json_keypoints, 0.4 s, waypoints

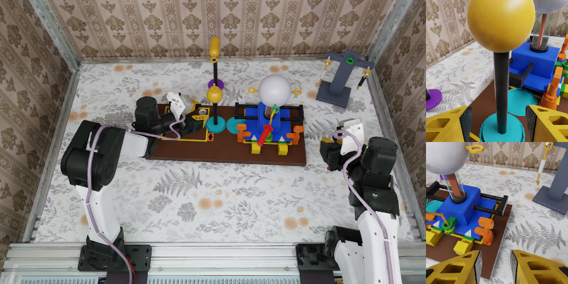R 265 -291 200, 87 23 -43, 25 -97 -1, 23. L 417 64 126, 45 -88 -16, -89 -46 0, 44. Camera -171 2 959, 50 3 -87, 0 -100 -3
{"right": {"points": [160.0, -318.4, 251.6, 259.5, -270.3, 200.2, 270.2, -312.3, 199.9]}, "left": {"points": [362.3, 169.0, 144.9, 388.3, 49.0, 126.1, 444.7, 78.1, 125.9]}}

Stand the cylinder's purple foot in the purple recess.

{"right": {"points": [160.0, -318.5, 251.7, 259.5, -270.1, 200.3, 270.4, -312.8, 200.0]}, "left": {"points": [501.8, 170.0, 117.2, 525.5, 49.5, 99.0, 582.6, 77.8, 97.6]}}
